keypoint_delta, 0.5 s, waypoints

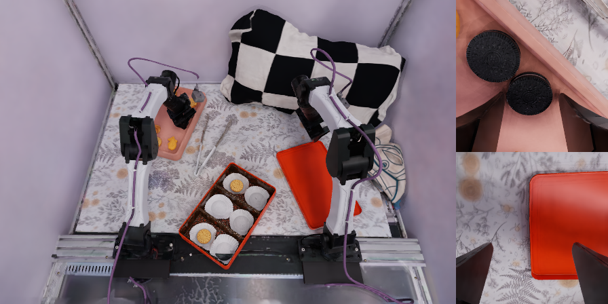R 295 848 589, 48 87 13, 29 -1 -96, 89. L -209 934 699, 38 91 16, 43 -3 -90, 57. Camera 971, -2 86 50, 100 2 0

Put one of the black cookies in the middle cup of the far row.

R502499500498502499497502498 L499501499489501526511498481
